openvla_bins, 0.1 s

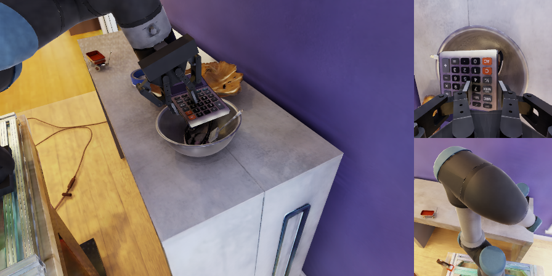R -51 -77 568, 28 60 75, -83 54 -12, 37. Camera 440, -6 -77 -64

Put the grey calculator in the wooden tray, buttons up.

128 123 134 125 118 117 9
